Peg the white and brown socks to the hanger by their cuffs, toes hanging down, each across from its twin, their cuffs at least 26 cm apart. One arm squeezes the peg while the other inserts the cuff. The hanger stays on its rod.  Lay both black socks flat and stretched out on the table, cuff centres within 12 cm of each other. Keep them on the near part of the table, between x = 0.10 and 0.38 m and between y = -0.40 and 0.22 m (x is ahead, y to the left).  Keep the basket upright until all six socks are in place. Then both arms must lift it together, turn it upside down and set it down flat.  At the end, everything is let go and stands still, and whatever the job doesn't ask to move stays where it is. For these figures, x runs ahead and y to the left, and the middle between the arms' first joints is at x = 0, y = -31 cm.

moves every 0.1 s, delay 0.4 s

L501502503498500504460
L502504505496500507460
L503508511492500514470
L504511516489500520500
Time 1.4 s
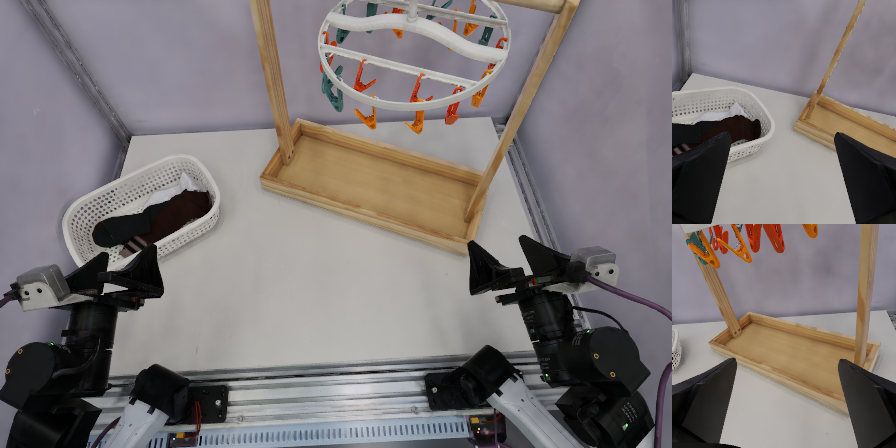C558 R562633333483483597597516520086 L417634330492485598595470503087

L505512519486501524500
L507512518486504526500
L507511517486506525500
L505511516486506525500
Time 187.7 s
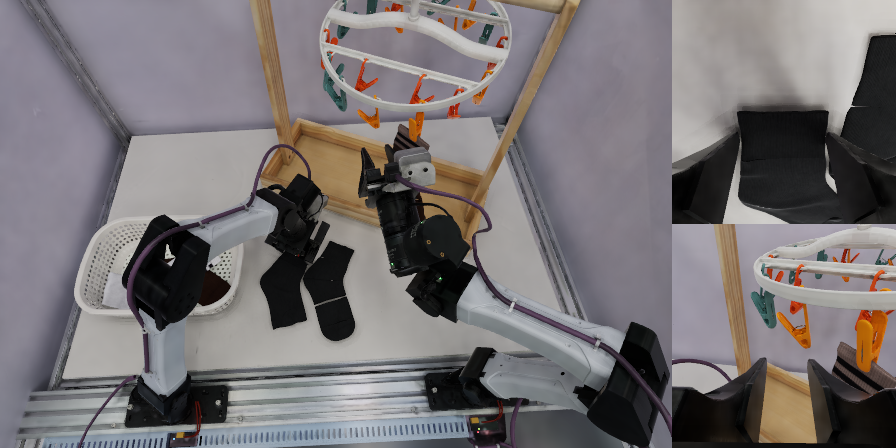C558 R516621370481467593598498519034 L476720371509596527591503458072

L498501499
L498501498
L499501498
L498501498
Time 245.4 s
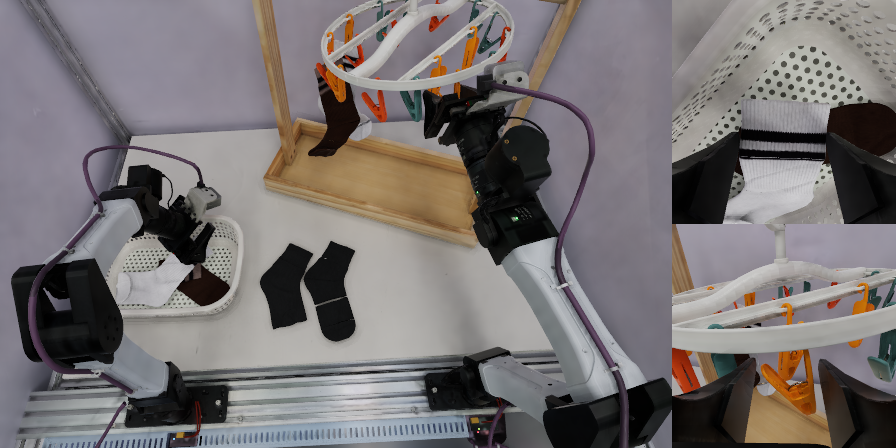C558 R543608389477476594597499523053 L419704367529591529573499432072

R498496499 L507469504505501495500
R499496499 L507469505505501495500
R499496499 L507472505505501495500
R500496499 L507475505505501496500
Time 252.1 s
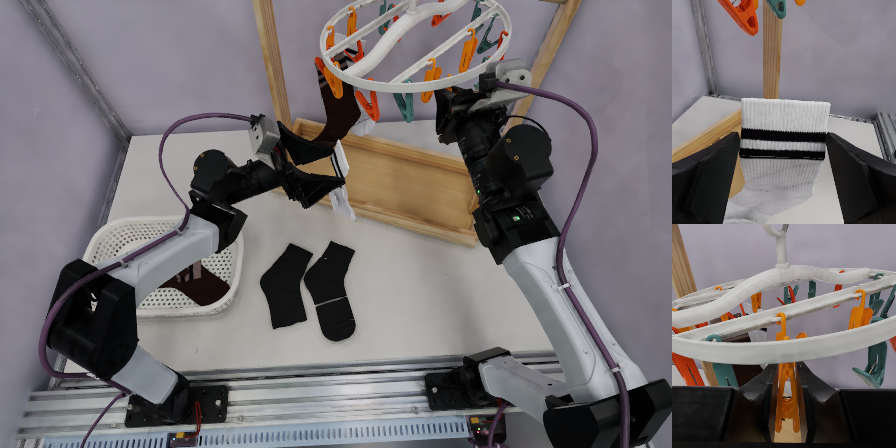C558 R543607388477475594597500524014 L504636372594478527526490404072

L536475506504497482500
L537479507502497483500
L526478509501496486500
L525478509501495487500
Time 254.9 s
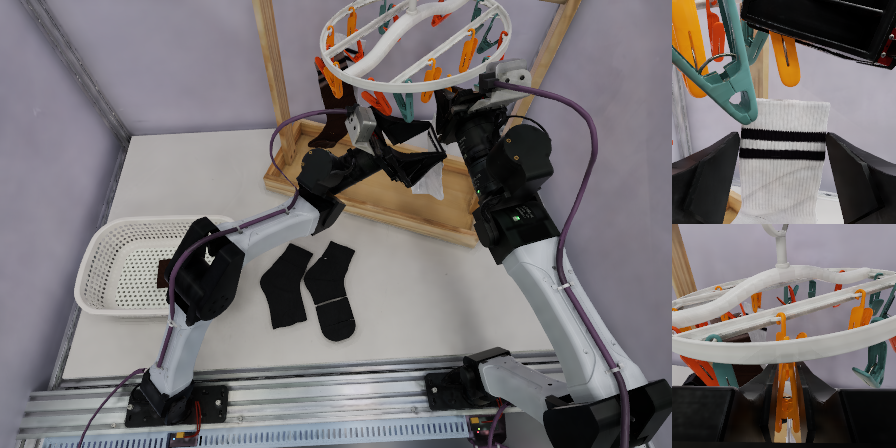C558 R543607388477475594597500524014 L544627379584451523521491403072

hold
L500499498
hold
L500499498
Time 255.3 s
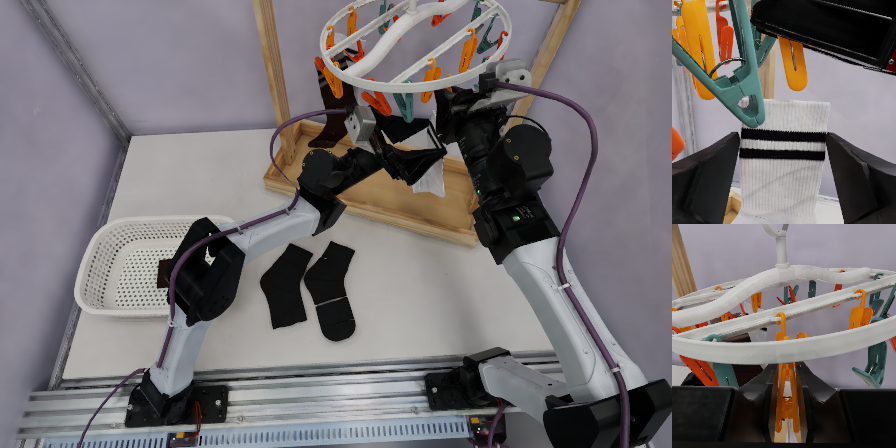C558 R543607388477475594597500524014 L544627380583450526524490403072

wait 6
L500499497
L500499496
L500497494
L499495494
L499492495
L498490496
L497489497
L497486498
L496483498
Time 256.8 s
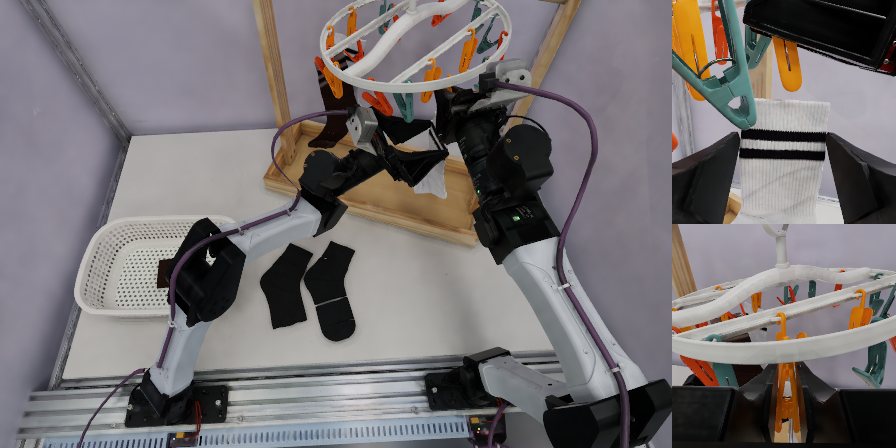C558 R543607388477475594597500524014 L545627379583450525523490403072

L496481498
L495478497
L495475497
L495476496
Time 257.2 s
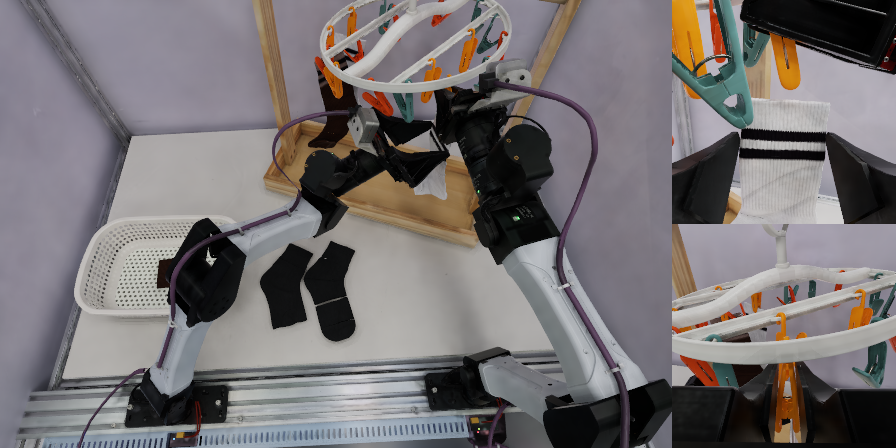C558 R543607388477475594597500524014 L545627379584451525523490403072

L494477496
L494479496
L494480496
L494480496
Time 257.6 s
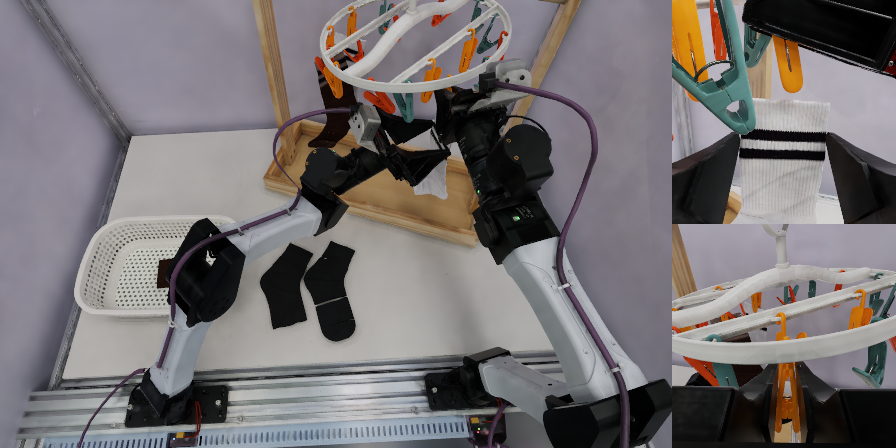C558 R543607388477475594597500524014 L546627380584452526523489403072

L494480496
L494480496
L495485497
L498493499
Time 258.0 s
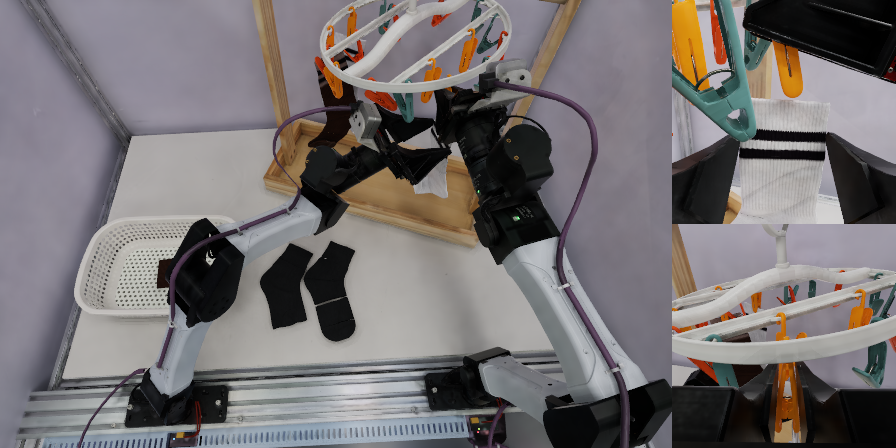C558 R543607388477475594597500524014 L546626380584452526523489403072

hold
hold
hold
R500501501500500499532
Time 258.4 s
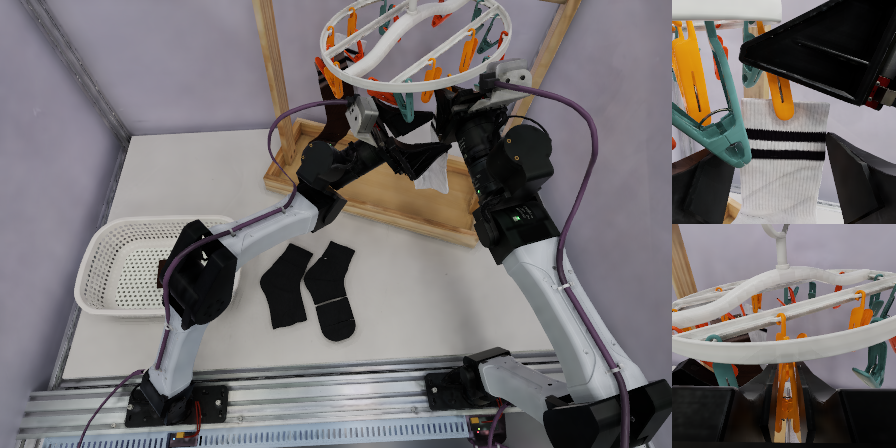C558 R543606388477474594597500524014 L545621378583451525523490403072

R500501501500500500532
R500501501500500500530
L500502501
L500504501
L500504501
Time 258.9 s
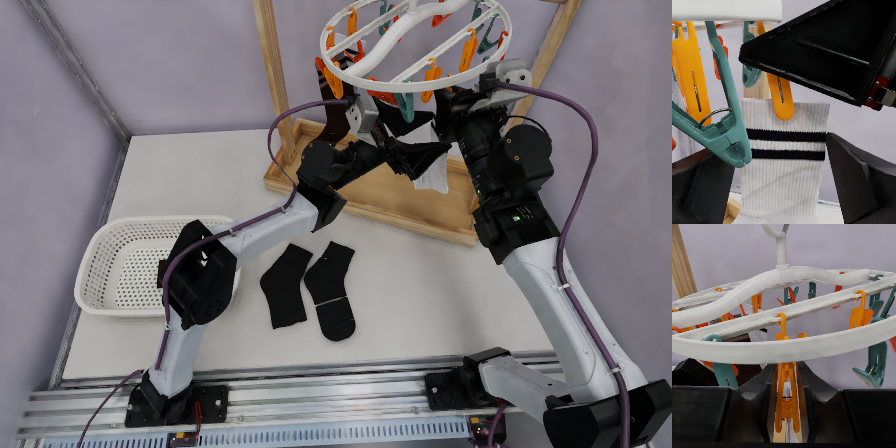C558 R543607388477475594597500524029 L545621378583451525523490403072

L500504501
L500504501
L500505501
L500505501
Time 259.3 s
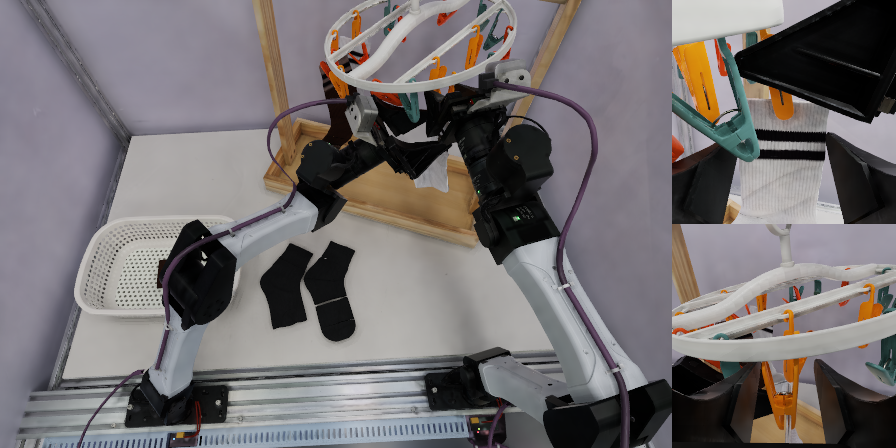C558 R543607388476475594597500525046 L545620378583450525523491403072

L501505501
L501505501
L501505501
L501505501
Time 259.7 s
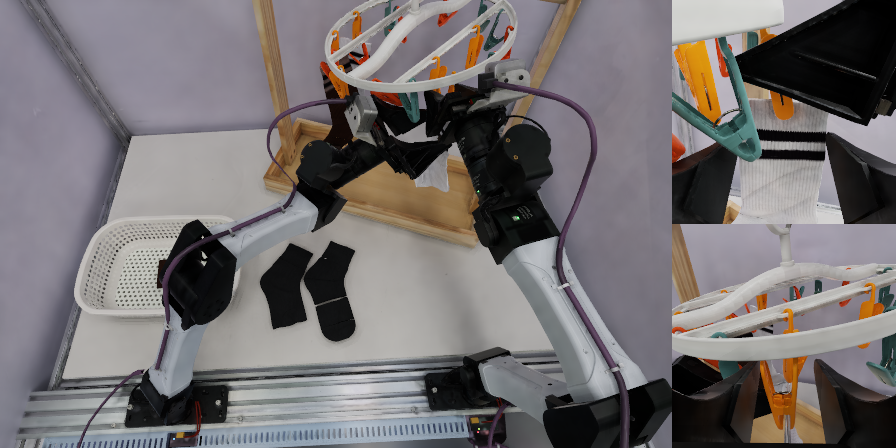C558 R543607388476475594597500525046 L544620378583450525523491403072

L501505501
L501505501
L501503501
L500502501
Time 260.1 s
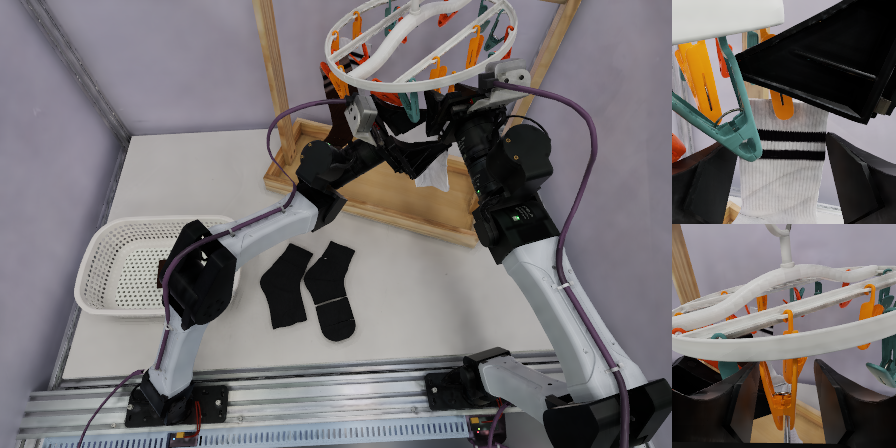C558 R543607388476475594597500525046 L544620378583450525523491403072

hold
L500502501
L501502501
hold
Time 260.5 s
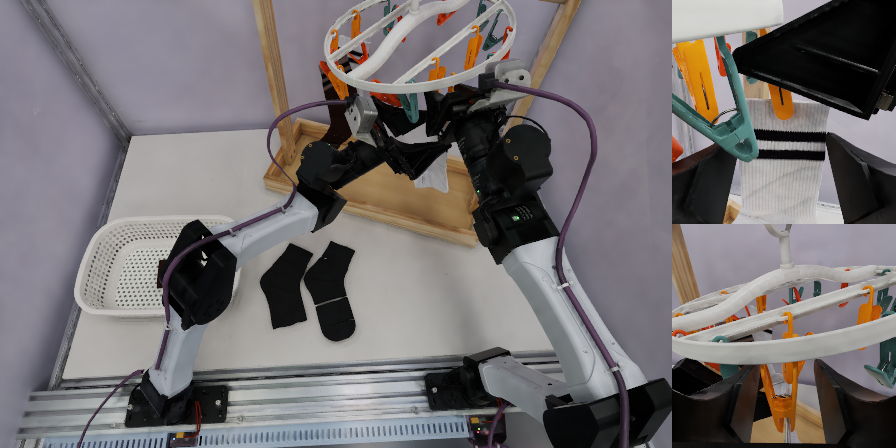C558 R543607388476474594597500525046 L544620378583450525523491403072

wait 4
R502501495500500500506 L501501500500500500515
R503502490500500499506 L501501500500500500515
R505505478500500499505 L500501501500500500512
R506504467
R508504459 L494504499
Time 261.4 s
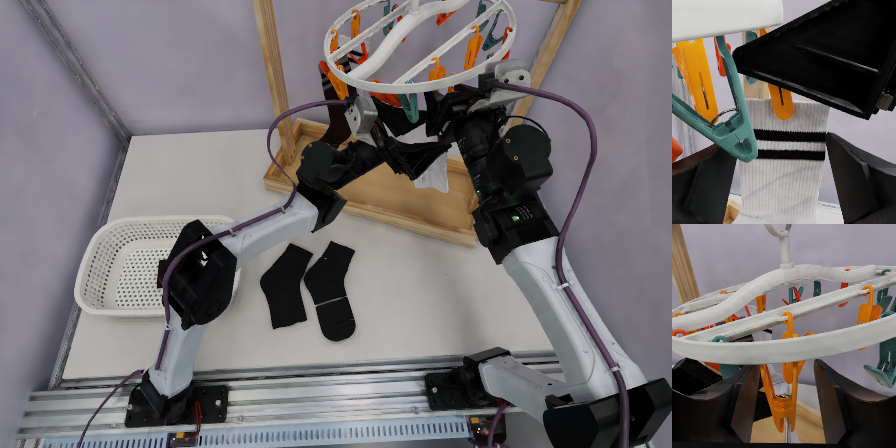C558 R543607388476474594597500525046 L544620378583450525523491403072

R509506458 L488507497
R508507466500500497500 L475513494
R506508474500499494500 L462508490
R505501488502498487500 L451497487503499499500
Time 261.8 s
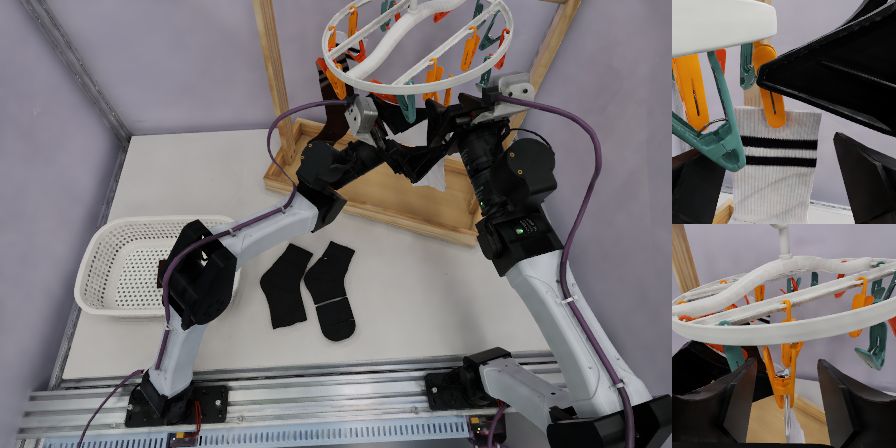C558 R544608383476474594597500525051 L544621378583450525523491403085

R503493497505497481500 L447487485504497499500
R502488504507497477500 L450485483502495504500
R499481504509495474500 L453489484500493508500
R497473501512494473500 L456497488497491514500
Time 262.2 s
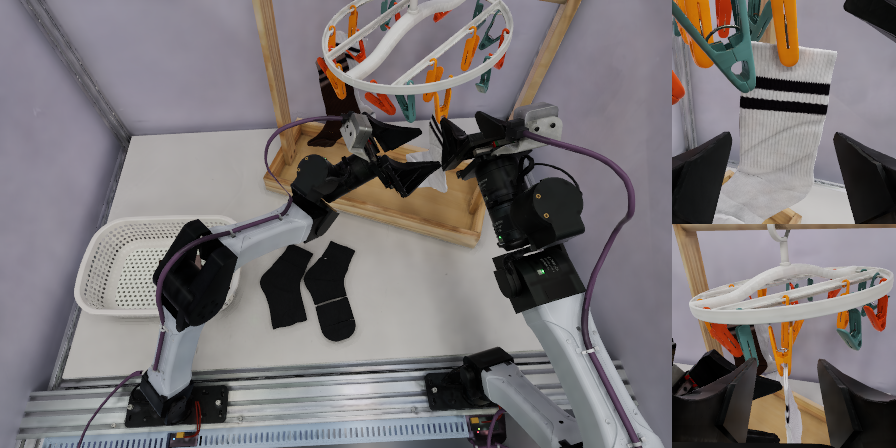C558 R548606371476468592597498524051 L540633379585457529526486404085

R498467498514494473500 L457507493495488519500
R498467496516494472500 L459518498492487522500
R497468497516494472500 L459526500490485524500
R499471498516494472500 L459531503488484526500
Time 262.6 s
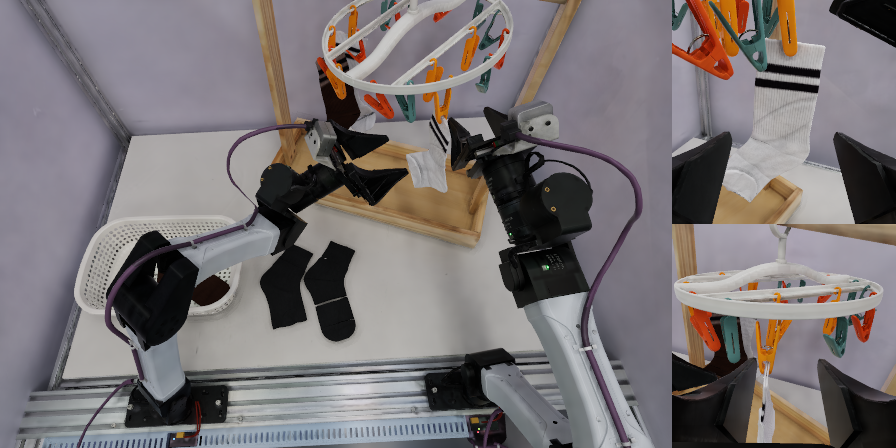C558 R550607373472470591596482523051 L527632374585460534530486406085

R499474499515494471500 L458535504487483527500
R501476499515494471500 L456536503487483527500
R501478499514494471500 L454537502487483527500
R502481500514494471500 L454536502487483526500
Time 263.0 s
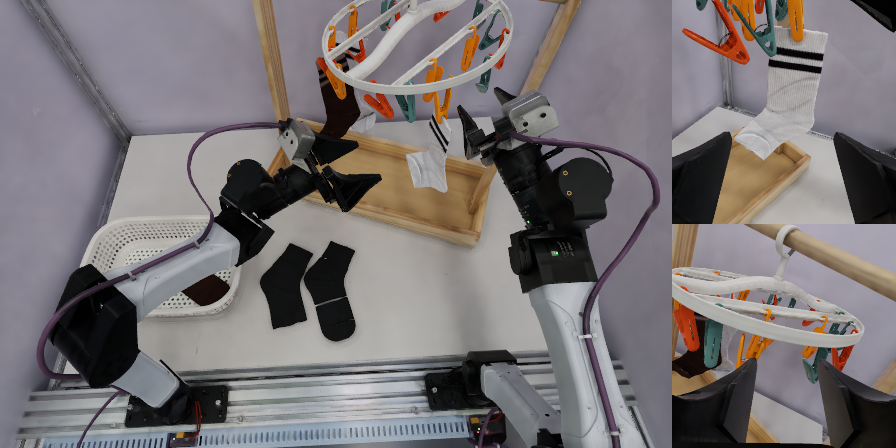C558 R552600375461468586587455522051 L513630370586477545543487411085

R502484500514494471500 L453534501487483525500
R504488501514494470500 L454528500487482522500
R506491502513494470500 L454520499488482520500
R508493501513493470500 L455515499489480516500
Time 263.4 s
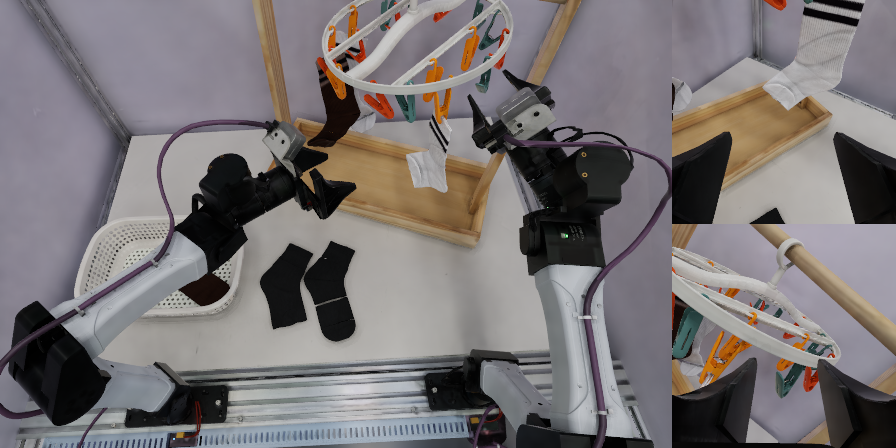C558 R555597378451469582572433518051 L501637369581502559559488420085

R510494500513492471500 L455513499489479514500
R512499500512491471500 L456513499489477511500
R514503501511491471500 L457512498488476509500
R517507500511490471500 L459510498488474505500
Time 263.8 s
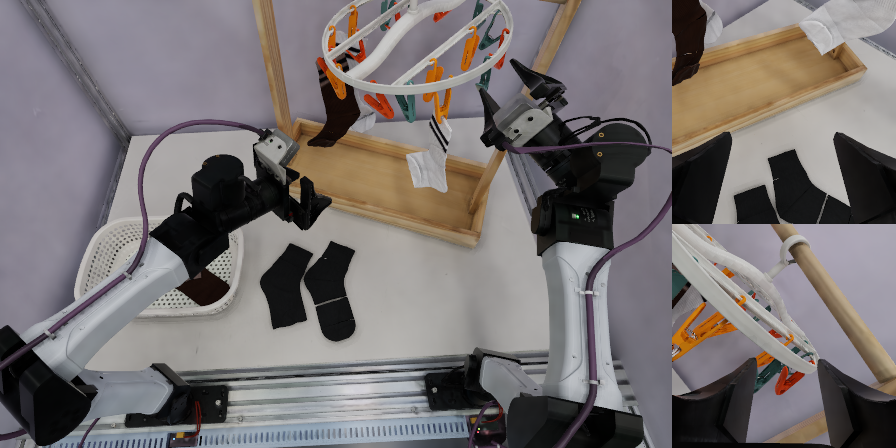C558 R559597382442475577553416513051 L490646368568526569573491432085

R519509499511490472500 L460508498488473502500
R511505496508491479500 L462507497489472500500
R501500494505492486500 L462506497489472499500
R492495492503494492500 L463505497489471499500
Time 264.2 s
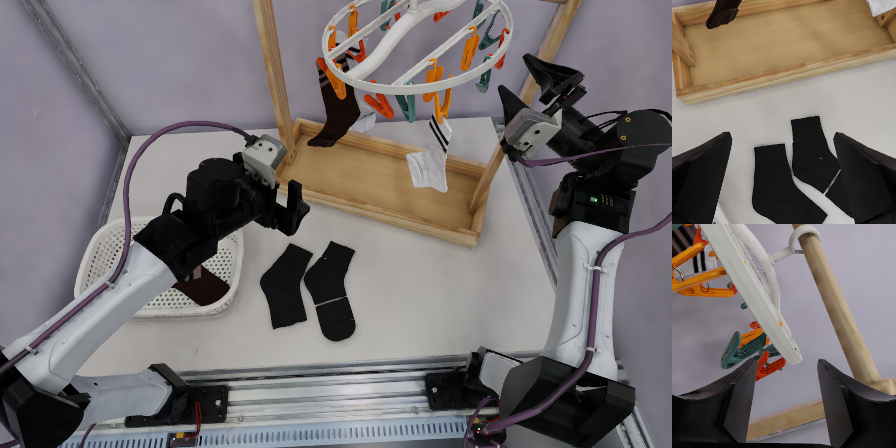C558 R565598385434482573533406506051 L480651367551541575584494446085

R491493492502496496500 L463505497489471499500
R494496495499497499500 L462506497490470499500
R496497496 L461509497489470499500
R496497496 L460512497488469500500
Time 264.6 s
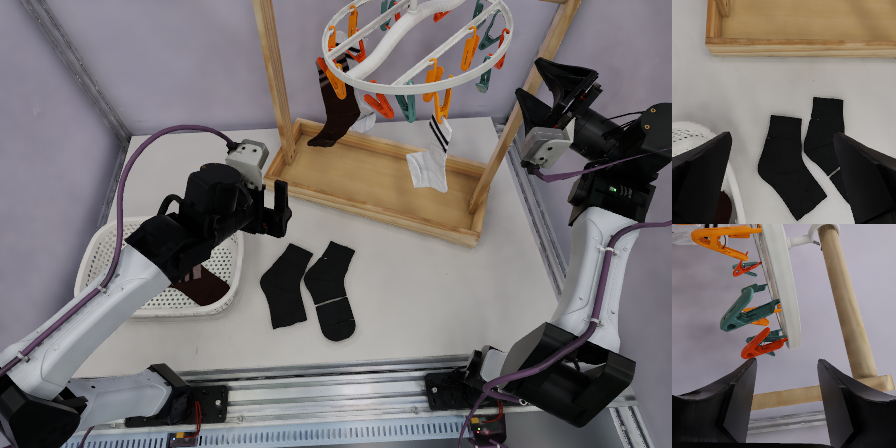C558 R573602386428490569513401499051 L469657366531552579594493468085

R498498497 L461512497488469500500
L461513497488470501500
L461514495488470501500
L461514495488470501500
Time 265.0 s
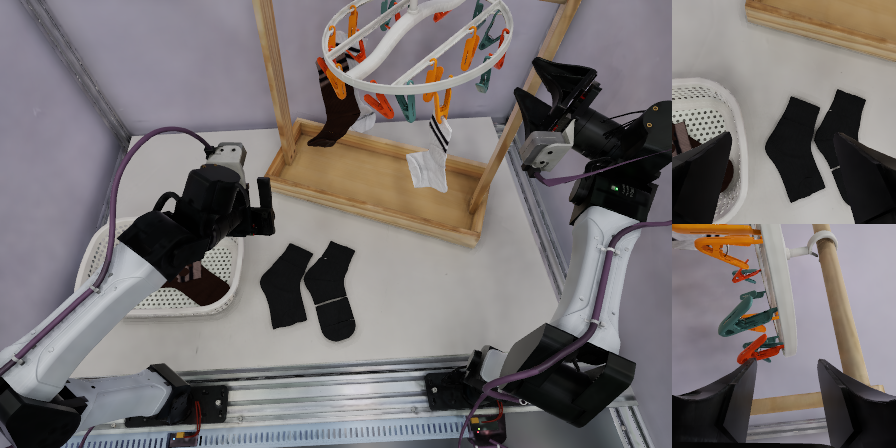C558 R571601385425491566509400497051 L458660364509562578599490496085

R500498499 L462514494488470501500
R500498499 L462514494489470501500
L462514494489470500500
L462514494490470500500
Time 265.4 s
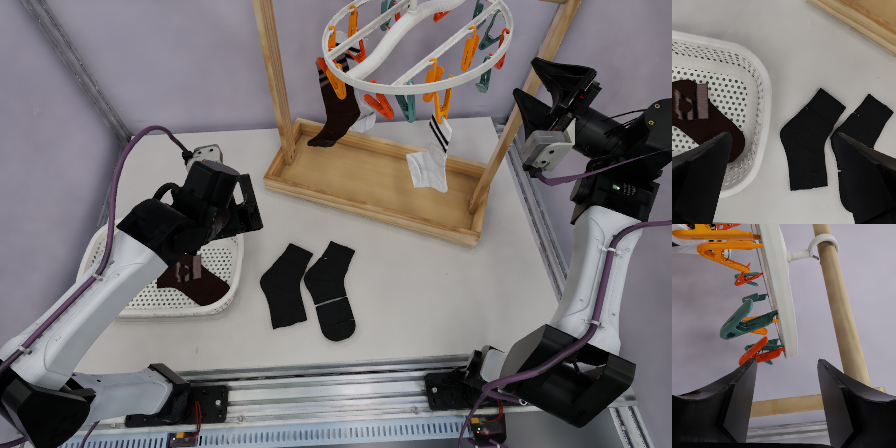C558 R570601384425492565509400499051 L449664363492570571598491520085

L463514495491471499500
L464515495492471498500
L465515495493471497500
L466516496494471496500
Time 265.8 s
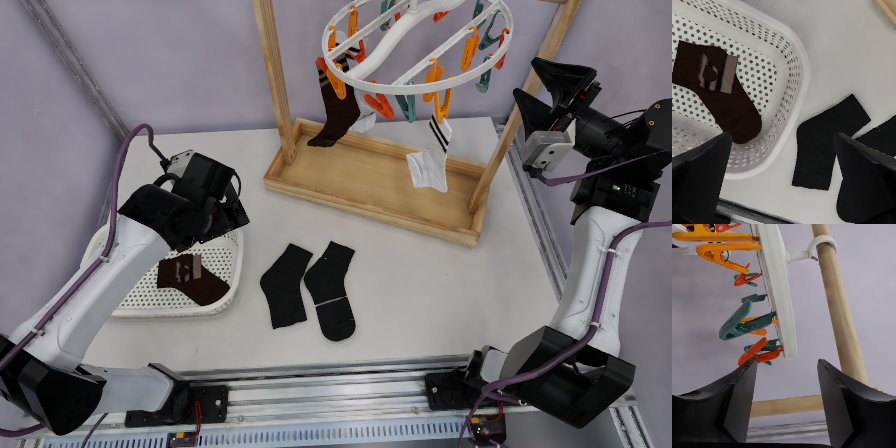C558 R570601384425492565509400498051 L437669361473579556587495549085

L468518497494471495500
L470520497494471494500
L471522496494472493500
L473524495493472492500
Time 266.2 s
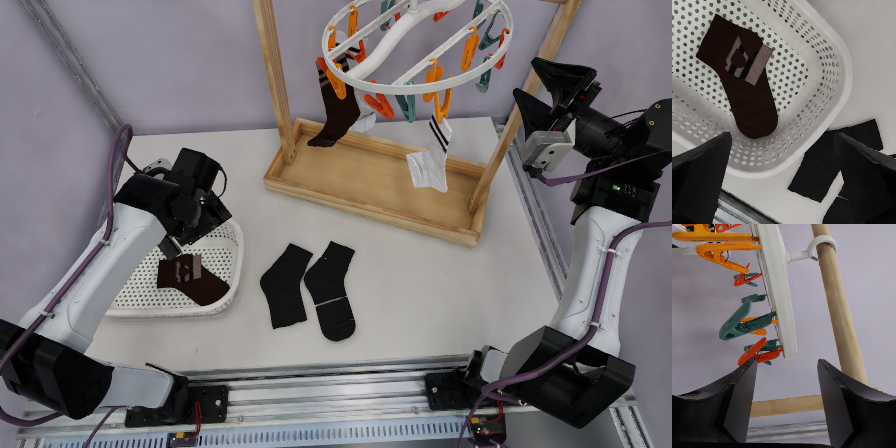C558 R570601384425492565509400498051 L426674360463583540571498571085

L473525495493472492500
L474527494492472492500
L474527493492472491500
L475527492493472491500
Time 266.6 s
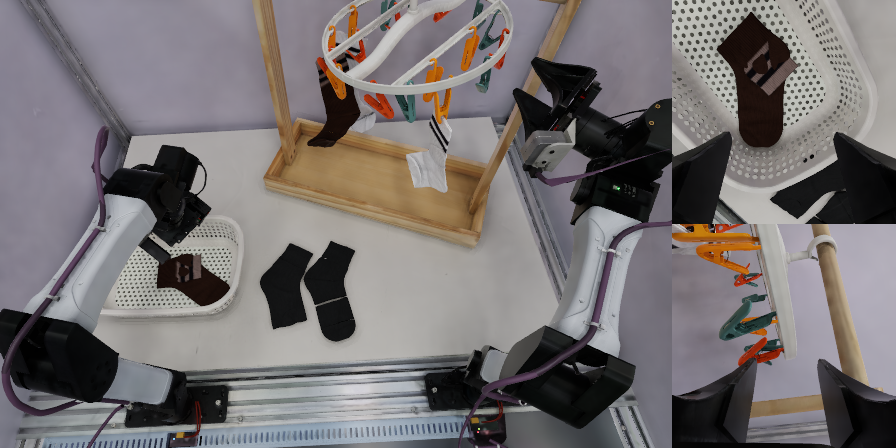C558 R570601384425492565509400499051 L416678360458586527548496587085

L475527492493472491500
L478530492493475491500
L480534492493477492500
L484537492495481493500
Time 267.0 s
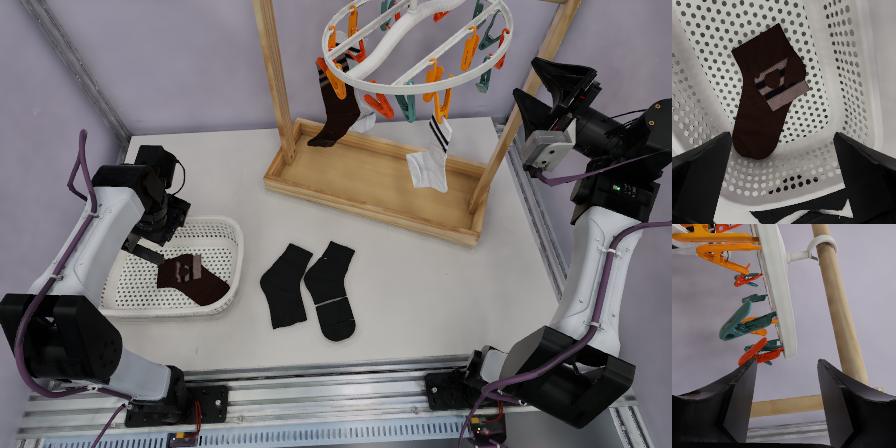C558 R570601384425492565510400499051 L408684360458590515526496596085

L488536494496484494500
L491533497498488495500
L493528500499490496500
L494524499499492497500
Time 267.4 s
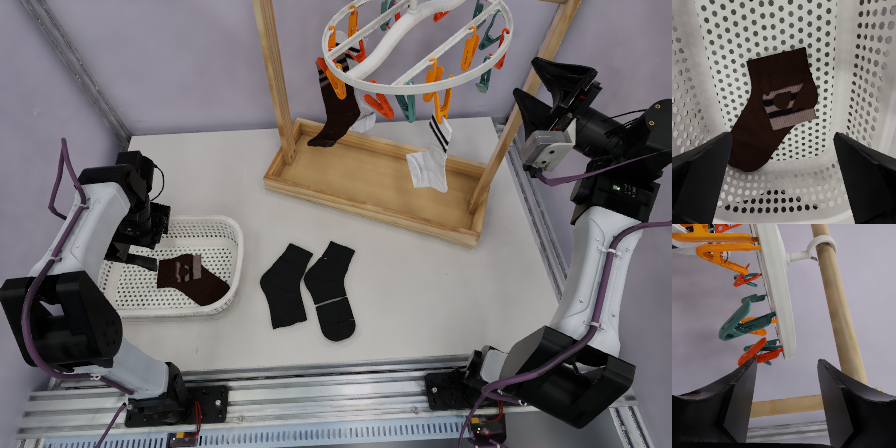C558 R570601384425492565509400498051 L398692358464593499499500600085

L496521499499494497500
L497518497498495497500
L497517497498495497500
L498516496498495498500
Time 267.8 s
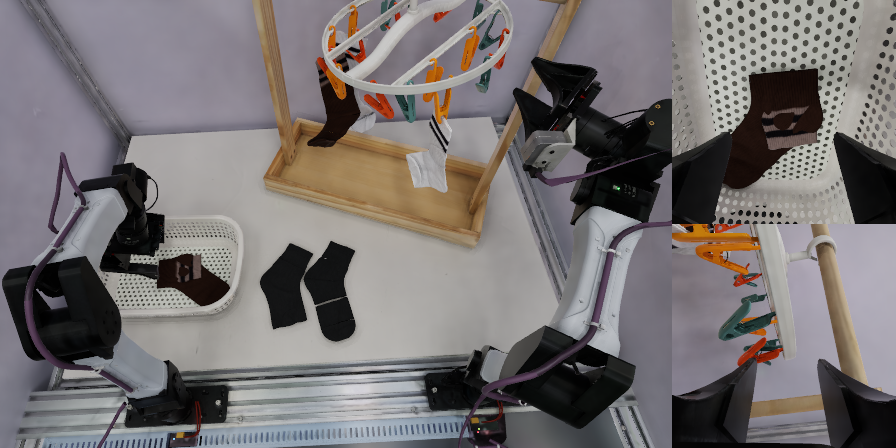C558 R570601384425492565509400498051 L394701358467594495488501599085

L498516495497496498500
L498516494497496498500
L498513494497496498500
L499511494497497498500
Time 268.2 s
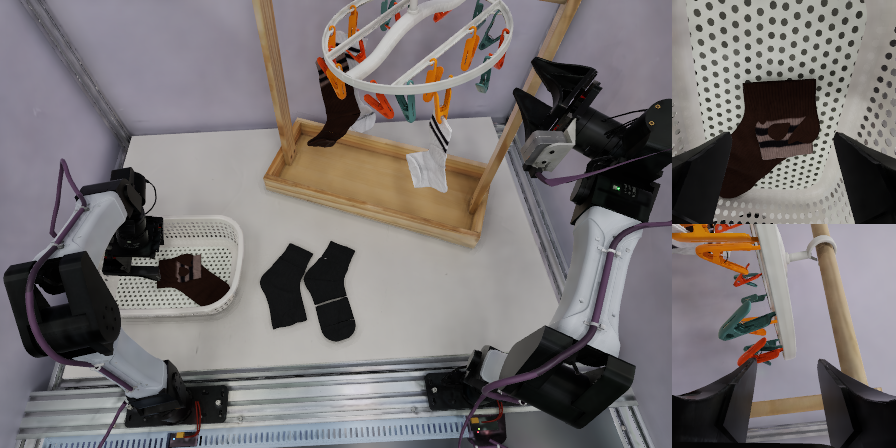C558 R570601384425492565509400498051 L393704358469595495484500599085

L500508494497497498500
L501508494497498498500
L501508493496498498500
L501508492496498498500
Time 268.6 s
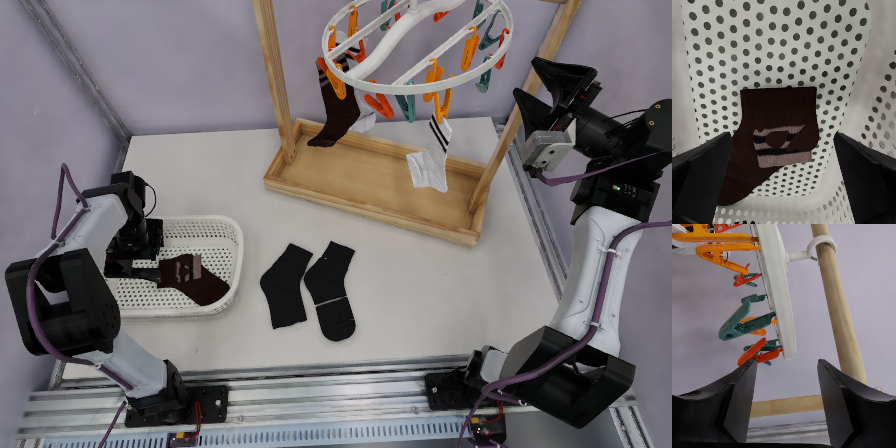C558 R570601384425492565509400498051 L392707358469595495483499598085

L501506493496498498500
L501504494497498499500
L501501496
L501500496
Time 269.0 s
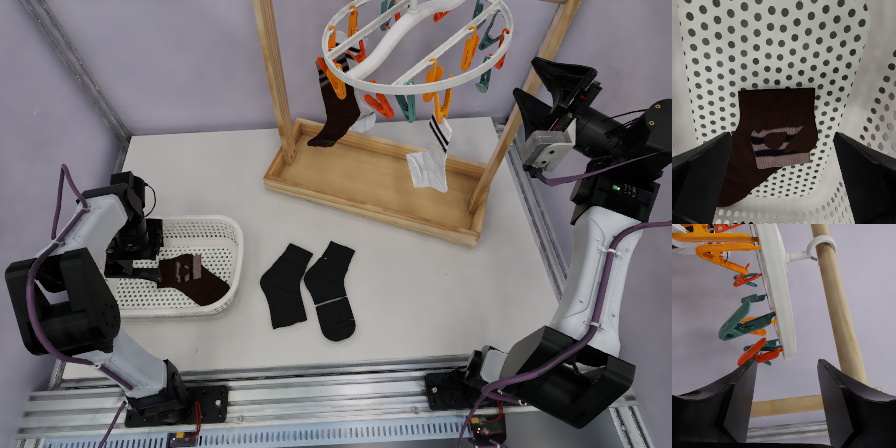C558 R570601384425492565509400498051 L392707359470595495482499598085

L501500497
L501500498
hold
hold
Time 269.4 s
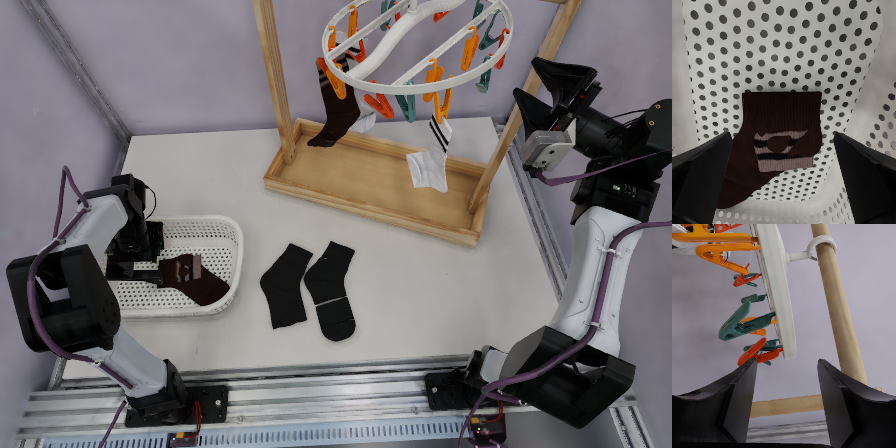C558 R570601384425492565509400498051 L392709358471595493480501598085

hold
hold
R493501503500500496490 L499503501500501499500
R487501505499499493490 L497506501500500497500
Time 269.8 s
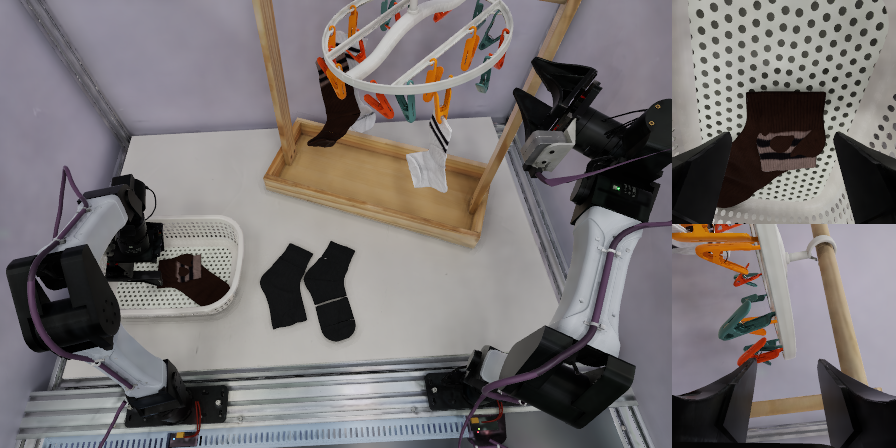C558 R570601384425492565509400498051 L392709357471595492480502598085

R476503511497498488492 L496513501501500495500
R470511515495497486500 L495517502501500494500
R477521517492498489500 L496514504502501495500
R483530518491499493500 L497511508503502496500
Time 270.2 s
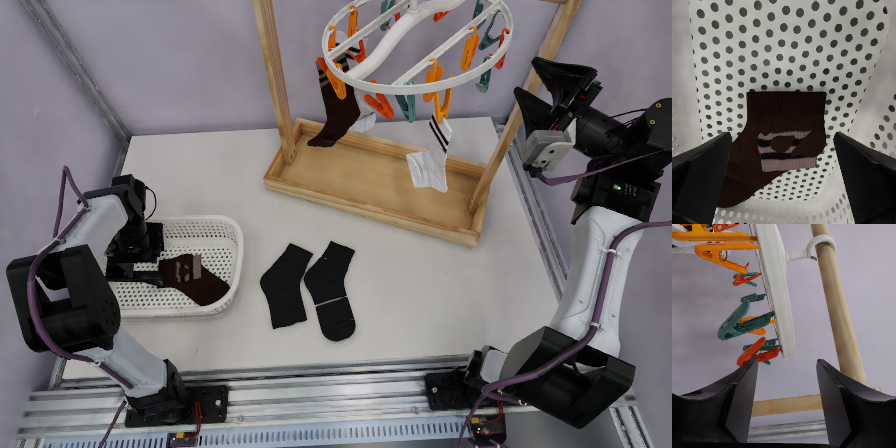C558 R570600384425492565509400498050 L392709357471595492480502598085

R487529517491500495500 L498509509504503498500
R485521515494499496500 L498509507503503499500
R486512510497498497500 L498507506502503499500
R488508507 L498506506502503499500
